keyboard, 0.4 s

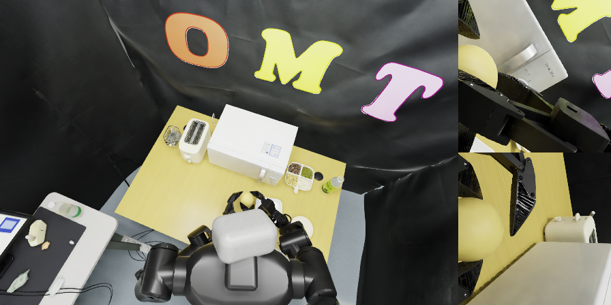R 109 1201 279, -63 50 59, 68 0 73, 70. L 130 1196 281, 66 6 75, 63 50 -60, 92. Camera 1343, 2 91 41, 100 -2 0

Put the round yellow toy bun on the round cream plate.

R> x41 L> a54 r2 s58 x1
